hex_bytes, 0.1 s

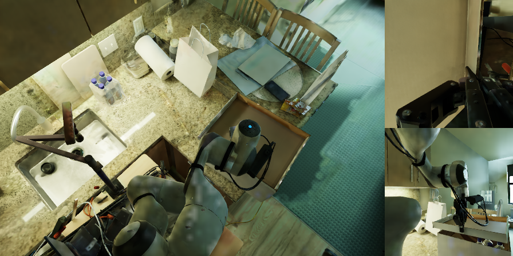R 198 1034 364, 3 100 0, -62 2 -78, 3. Camera 1489, 1 89 46, 100 -1 0

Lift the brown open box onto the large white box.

7FC800841800800800FF8
